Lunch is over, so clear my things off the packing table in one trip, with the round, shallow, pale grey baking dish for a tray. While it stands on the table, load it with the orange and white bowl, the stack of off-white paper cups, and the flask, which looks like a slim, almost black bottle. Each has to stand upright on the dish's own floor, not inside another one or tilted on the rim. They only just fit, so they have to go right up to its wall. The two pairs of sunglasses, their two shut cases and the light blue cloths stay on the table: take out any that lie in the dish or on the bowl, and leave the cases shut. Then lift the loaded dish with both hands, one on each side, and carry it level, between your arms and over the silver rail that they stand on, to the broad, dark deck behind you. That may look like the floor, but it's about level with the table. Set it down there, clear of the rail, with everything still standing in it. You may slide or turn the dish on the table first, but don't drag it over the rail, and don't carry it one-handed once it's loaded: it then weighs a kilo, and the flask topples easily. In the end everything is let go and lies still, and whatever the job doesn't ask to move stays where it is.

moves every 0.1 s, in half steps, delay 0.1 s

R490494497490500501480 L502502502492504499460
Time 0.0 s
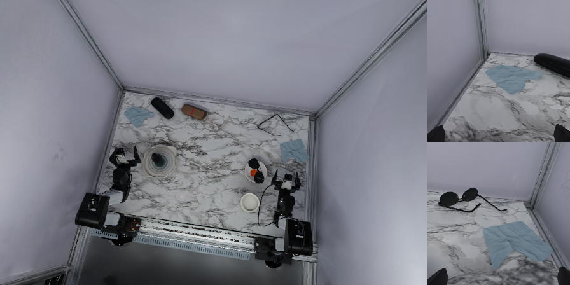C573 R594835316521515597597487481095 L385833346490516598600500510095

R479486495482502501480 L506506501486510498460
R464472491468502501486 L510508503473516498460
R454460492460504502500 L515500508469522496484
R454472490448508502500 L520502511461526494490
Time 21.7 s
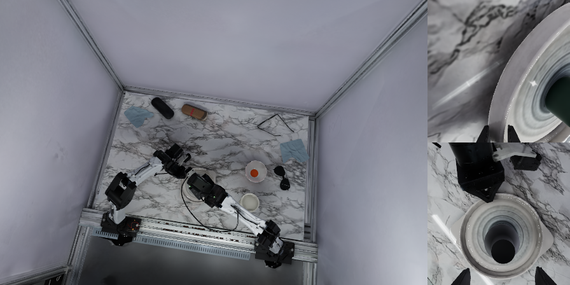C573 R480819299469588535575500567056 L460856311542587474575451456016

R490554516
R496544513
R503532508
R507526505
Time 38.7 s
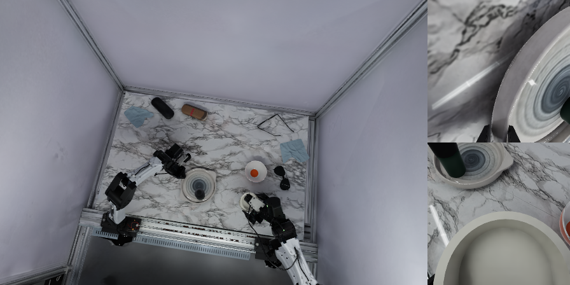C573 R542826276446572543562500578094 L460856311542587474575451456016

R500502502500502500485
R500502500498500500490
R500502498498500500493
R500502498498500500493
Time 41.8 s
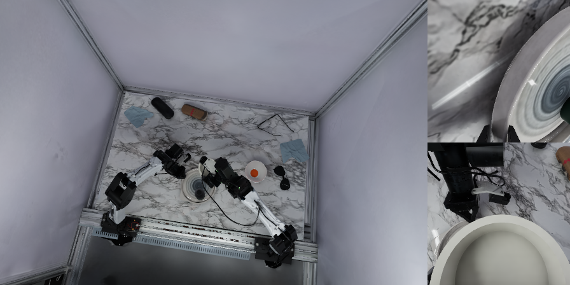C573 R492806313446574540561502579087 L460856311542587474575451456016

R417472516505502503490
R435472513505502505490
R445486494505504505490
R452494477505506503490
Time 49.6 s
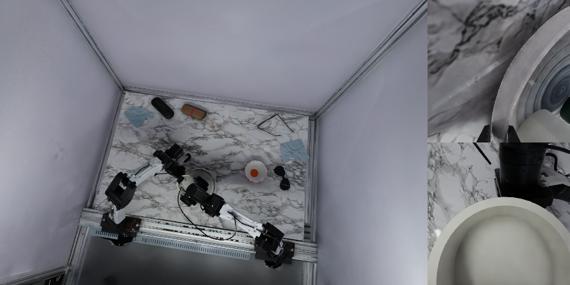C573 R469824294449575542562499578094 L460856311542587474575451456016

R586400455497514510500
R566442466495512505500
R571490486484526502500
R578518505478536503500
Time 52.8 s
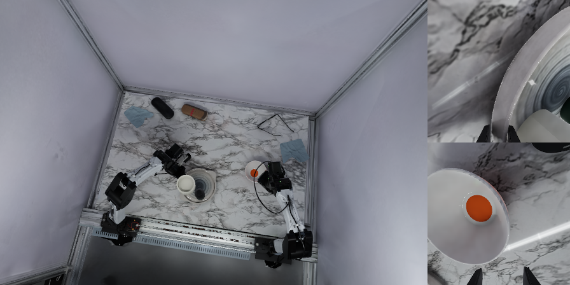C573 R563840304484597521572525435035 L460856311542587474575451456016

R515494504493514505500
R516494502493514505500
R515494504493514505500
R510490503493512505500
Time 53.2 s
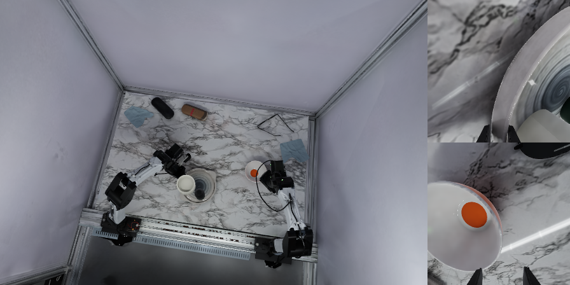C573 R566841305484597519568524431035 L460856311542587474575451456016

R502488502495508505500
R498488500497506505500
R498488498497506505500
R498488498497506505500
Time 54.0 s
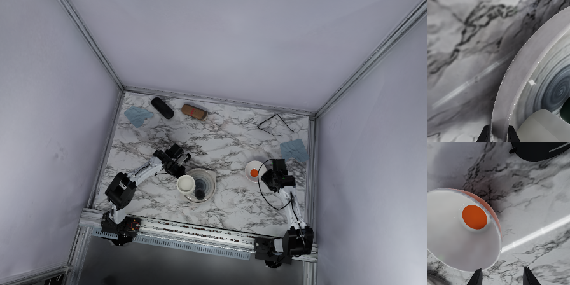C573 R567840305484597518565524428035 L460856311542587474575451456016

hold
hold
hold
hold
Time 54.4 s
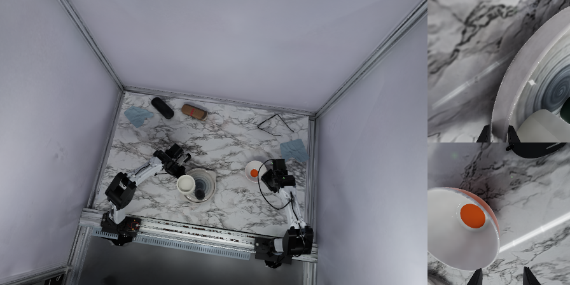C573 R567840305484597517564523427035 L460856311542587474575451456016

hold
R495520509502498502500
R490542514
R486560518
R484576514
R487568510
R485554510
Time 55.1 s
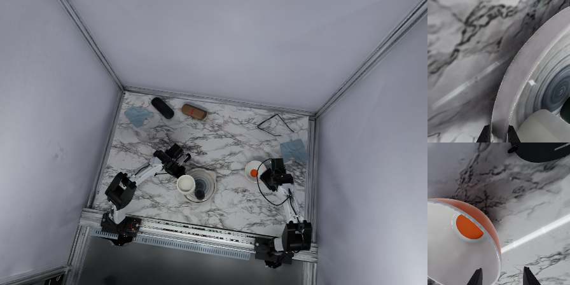C573 R566847307483597516564523426035 L460856311542587474575451456016

R487532508
R486520504
R490514497
R489514494
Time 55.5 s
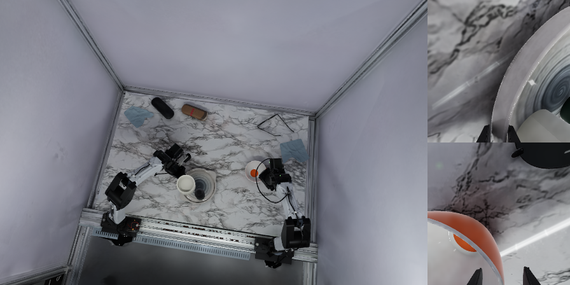C573 R566851309483597518563525426035 L460856311542587474575451456016

R491514491
R491514491
R491512491498496500466
R493506497500498500466
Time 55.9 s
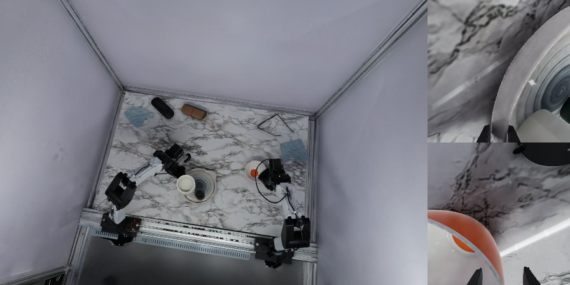C573 R565852308483597518564524427028 L460856311542587474575451456016

R498502500500498500480
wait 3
R500478500
R500454500
R496420499
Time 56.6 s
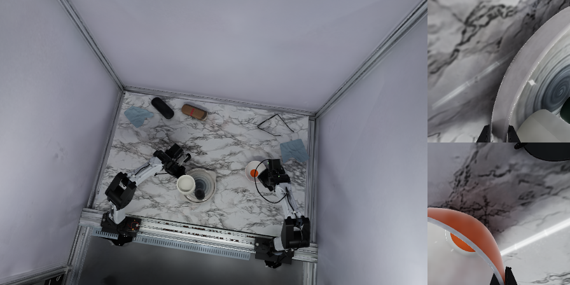C573 R565852308483597517564524427005 L460856311542587474575451456016

R492386501
R464388501
R440404492
R426430480
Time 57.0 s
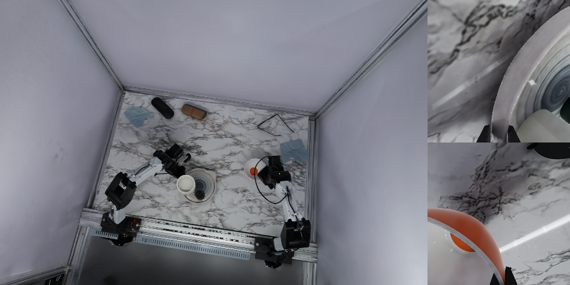C573 R561843309482597516565524428005 L460856311542587474575451456016

R422444479
R424446489504508499497
R429444496506510499497
R425448501508512499497
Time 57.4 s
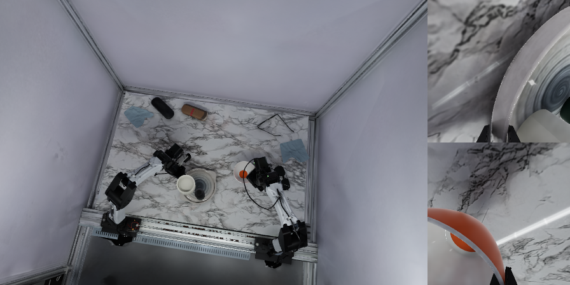C573 R547839305481597513568523430005 L460856311542587474575451456016

R425458501508512497497
R429468500506512497497
R427480500503512495497
R426486503503512495497
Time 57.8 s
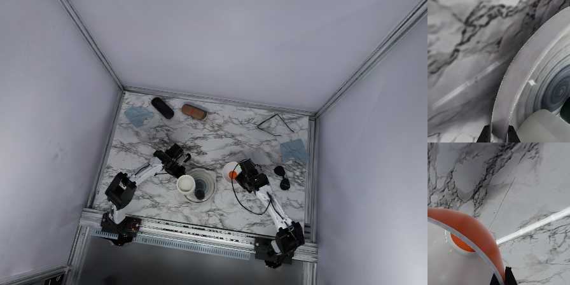C573 R533835303480597514567524430005 L460856311542587474575451456016

R428486504505512495497
R426488505506510497497
R424490505508510497497
R427492511508512499497
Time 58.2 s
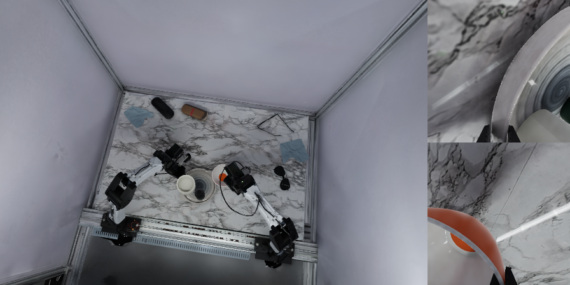C573 R520837300481597512567522429005 L460856311542587474575451456016

R429494512510510499497
R438492515510510501497
R446488520512510500497
R455484523512510502497
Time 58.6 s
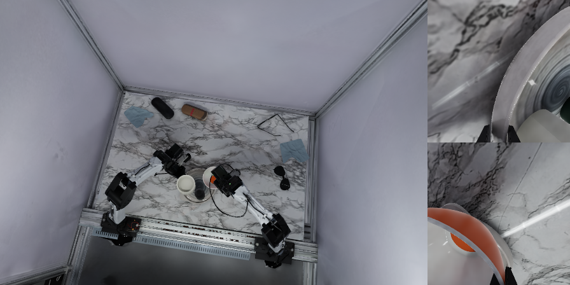C573 R509841298483598511567520429005 L460856311542587474575451456016

R465480523512508502497
R471480522512508502497
R475478524512506500497
R477478524512506500497
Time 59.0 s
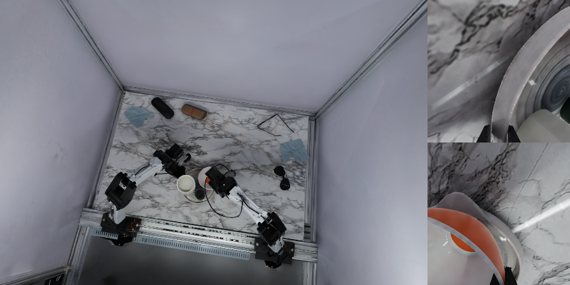C573 R503842298483598512566520428005 L460856311542587474575451456016

R477478524512506500497
R481480521510506501497
R481480521510504501497
R483478521510504501497
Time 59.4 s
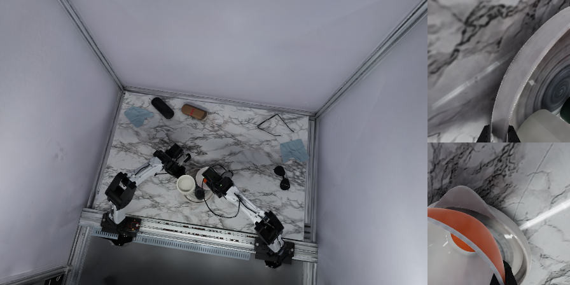C573 R500843298483598512566520427005 L460856311542587474575451456016

R489476522512504500497
R493474521512504500497
R497472523512504500497
R497472523510504503497
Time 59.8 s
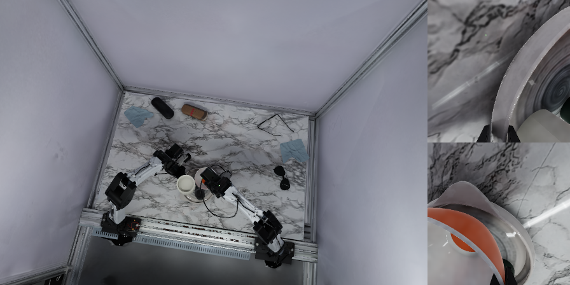C573 R499844297483598512566520427005 L460856311542587474575451456016

R497472523510504503497
R497476519510504501497
R500482514508504501497
R503490508
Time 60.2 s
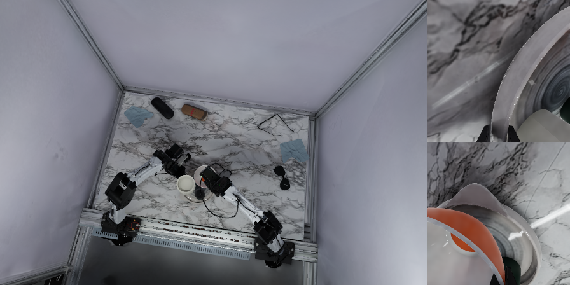C573 R498841300483597516565523427005 L460856311542587474575451456016

R504496501
R502496500
R500496498
R500496498
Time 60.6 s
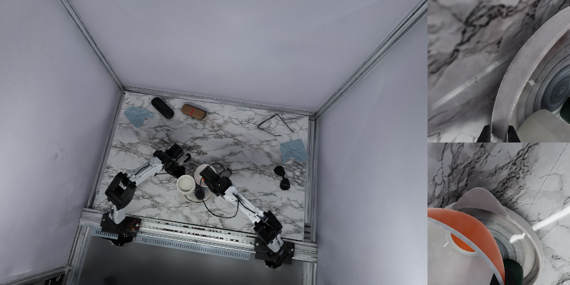C573 R498841300484597518564524427005 L460856311542587474575451456016

R500496498
R502496498
hold
R502496498
R502498498
R502498498
R495510495497498505497
R489524492495498507497
R489524492493498507497
R487524492493498505497
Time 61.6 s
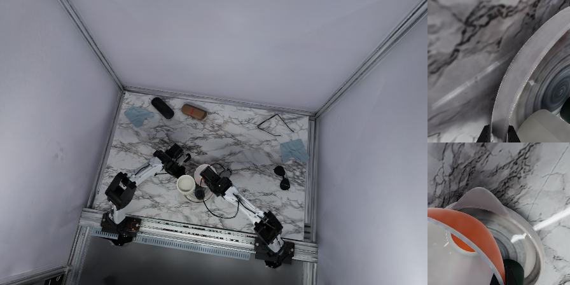C573 R498842300483597518564525427005 L460856311542587474575451456016

R485522492495500505497
R487528492495500505497
R488534490494500503497
R488528488494498503497
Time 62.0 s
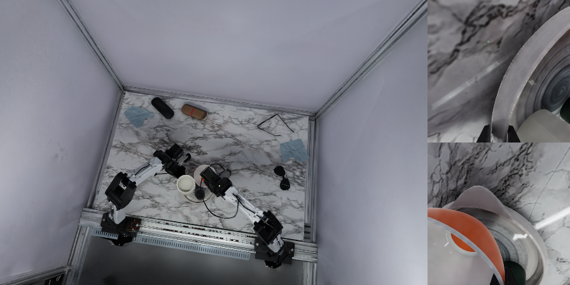C573 R497844300481597518563526427005 L460856311542587474575451456016

R486526490
R486528490
R488528490494498501497
R490530489494498501497
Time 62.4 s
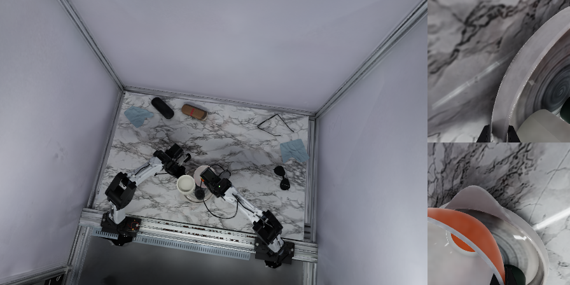C573 R497846300480596518563526427005 L460856311542587474575451456016

R488532490494498501497
R490532489494498501497
R490528489494498499497
R490524489494498499497
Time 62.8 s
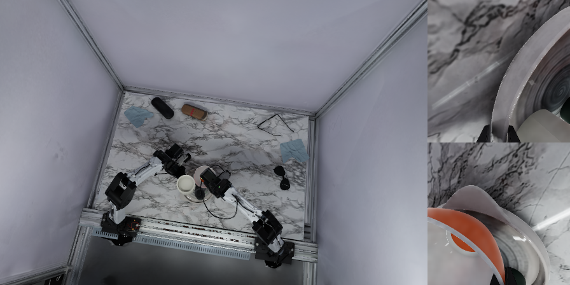C573 R497847300480596518563527427005 L460856311542587474575451456016

R492524489494498499497
R493524491494498499497
R495524491494498499497
R495522491494498499497
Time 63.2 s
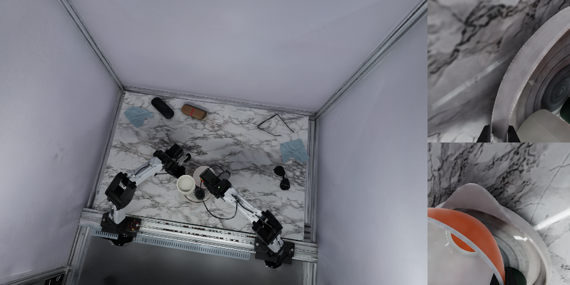C573 R496847300479596519563528427005 L460856311542587474575451456016

R497522492493498497497
R499520494493498497497
R501514496
R502504498
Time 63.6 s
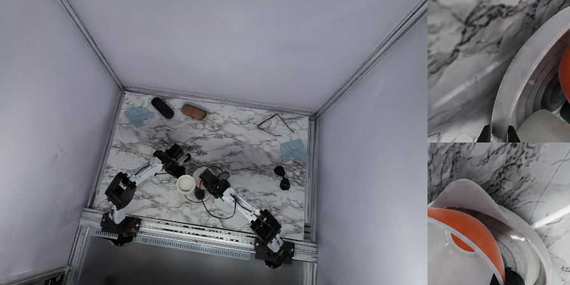C573 R495849299480597516563526427005 L460856311542587474575451456016

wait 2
R502502500500500498521
R502502500500500500521
R502502500500500500518
hold
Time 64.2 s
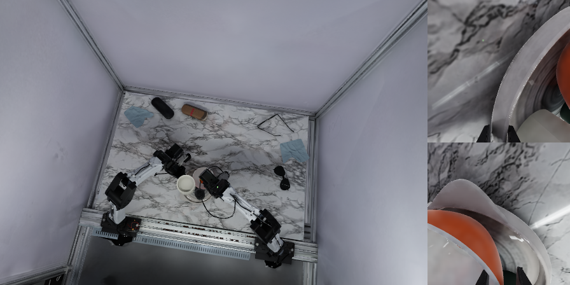C573 R495850298480597516564525427024 L460856311542587474575451456016

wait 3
R506476497
R511454492
R518420487
R522386483
R521374481507492505516
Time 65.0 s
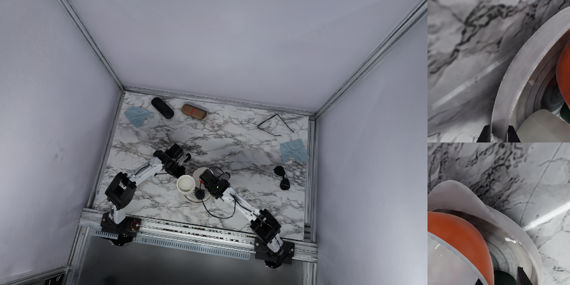C573 R497849297482598513564522426024 L460856311542587474575451456016

R521376477513482508516
R526416470515470508511
R523452466517460506500
R523482462517454504500
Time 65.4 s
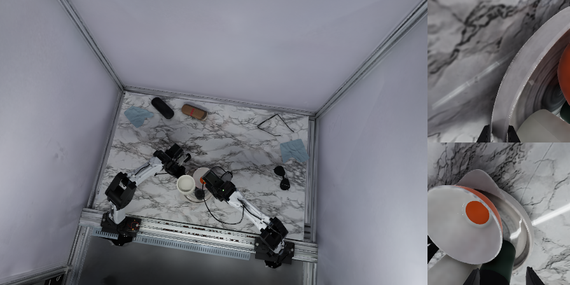C573 R499835294477596517568528432040 L460856311542587474575451456016

R515490467521450507500
R506484475524448511500
R501476478528448514500
R492468489537416505500
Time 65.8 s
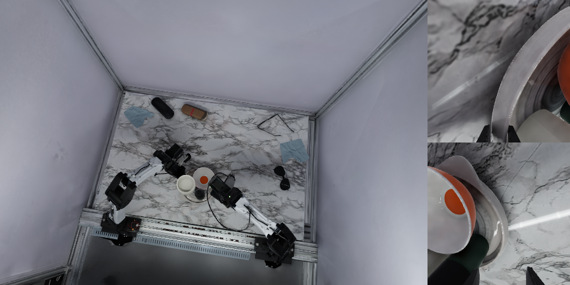C573 R505838288475595516580530448040 L460856311542587474575451456016

R488470498548386493500
R482470505556360482500
R486476504561346475500
R490478501563340473500
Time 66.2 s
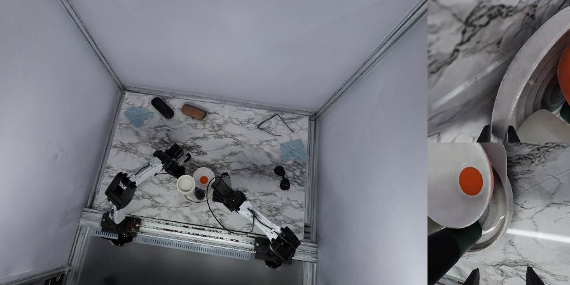C573 R505836287470594518595531496040 L460856311542587474575451456016

R492478501562336471500
R492478501564334470500
R492476501564334470500
R492476501564332470500
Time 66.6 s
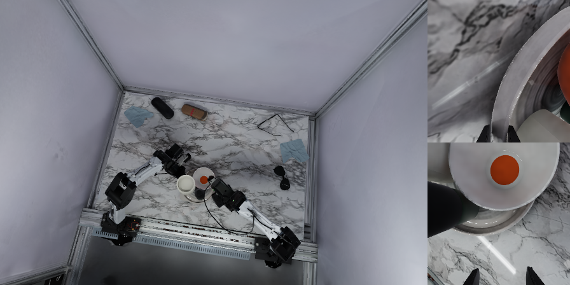C573 R505837287470594519574510567040 L460856311542587474575451456016

R492476501564332468500
R492476501564332468500
R492476501564332468500
R492488501557362478500
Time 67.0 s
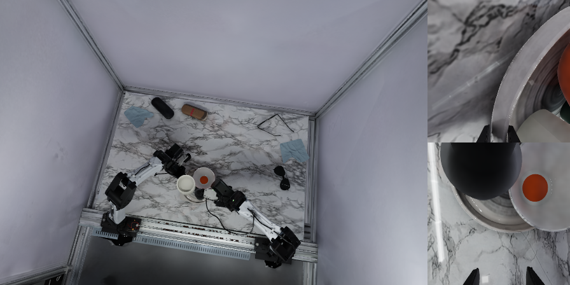C573 R504837287470594519508483598040 L460856311542587474575451456016

R494500499550392485500
R493512495544420494500
R490512497538434499500
R482506503539442502500
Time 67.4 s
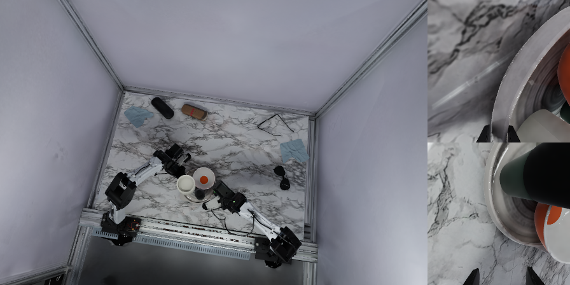C573 R506842285470593519457469585040 L460856311542587474575451456016

R477502509537450505500
R479494509531460506500
R479490511527466506500
R482486513525472506500
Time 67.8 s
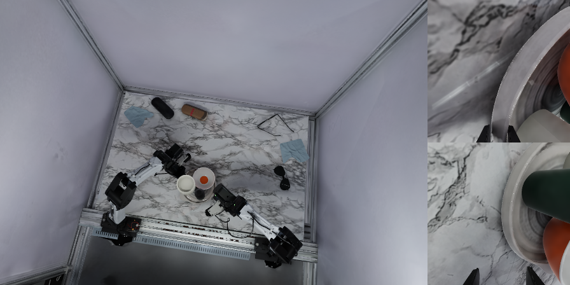C573 R505847284467592522439462569040 L460856311542587474575451456016

R483488509523474507500
R487490506521476507500
R486490504521476507500
R485488506521476507500
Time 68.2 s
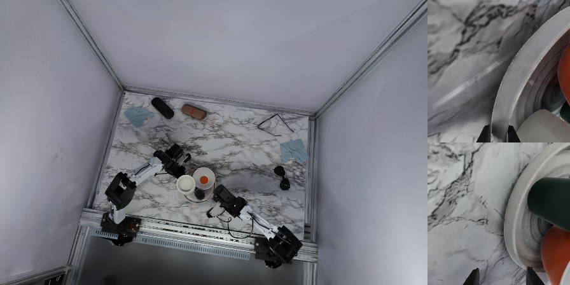C573 R505849284465591523431458559040 L460856311542587474575451456016

R483484507517482508500
R483478507515486508500
R485474506511492508500
R486476504509494507500
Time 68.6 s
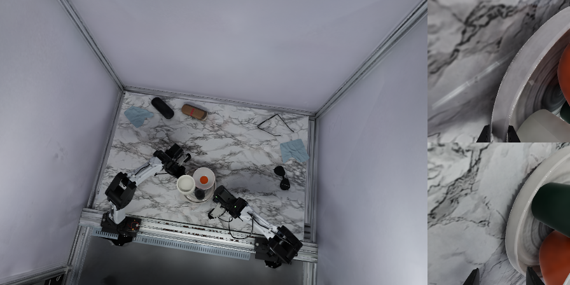C573 R504851284463589525428455553040 L460856311542587474575451456016

R488476504507496507500
R490478503507496507500
R490478503507496505500
R492484501505498505500
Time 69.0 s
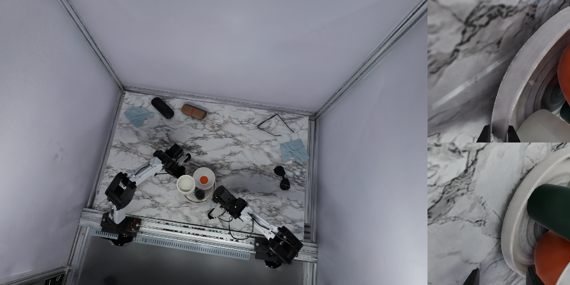C573 R504849285461588526428453550040 L460856311542587474575451456016

R496494501
hold
hold
R502504500
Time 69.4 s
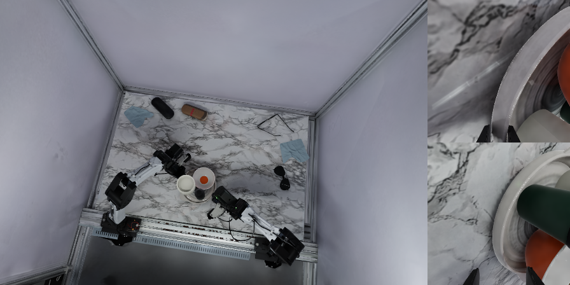C573 R503847285459587528428451549040 L460856311542587474575451456016

R502504500
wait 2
R497516507
R492530513500500498500
R488540518
R487552520
R490542516
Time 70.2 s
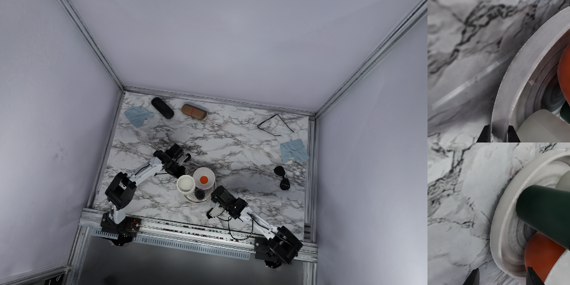C573 R501850286459587528428450548040 L460856311542587474575451456016

R490534516
R490530514
R490530514
R492532511 L502502500
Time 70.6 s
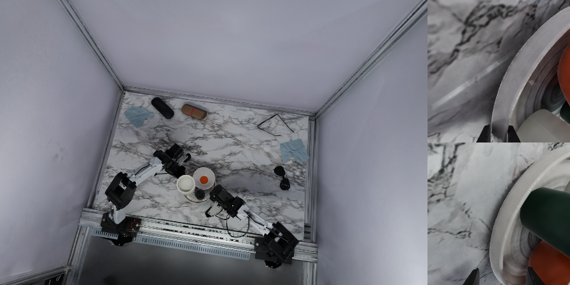C573 R500854287459587528428450548040 L460856311542587474575451456016

R494530511 L502504500500502498500
R493524509 L502504500
R495520509500500498493 L504506497498504498500
R497518507500500498493 L506510497498506498500
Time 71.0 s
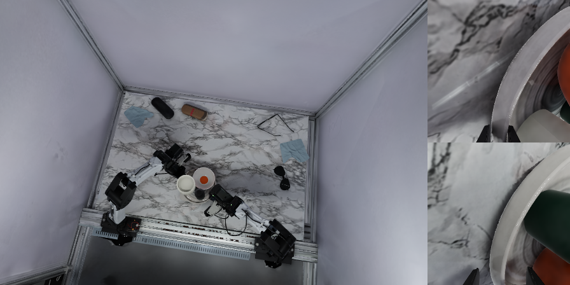C573 R499856288459587528428450548039 L460856311542587474575451456016

R499520504500500498488 L505512495498506498500
R501524504500500498493 L507514495498506498500
R502524502497500496495 L508512497498506498500
R504524501 L508510497498506498500
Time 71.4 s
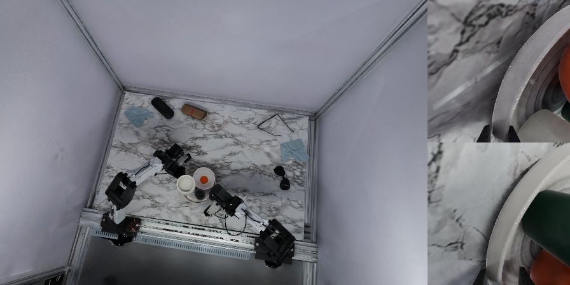C573 R498857289458586529428449548027 L460857311541587473574451455016

R504520501 L508510497
R502516502 L506508497
R502516502 L508508497
R502516502 L506506499
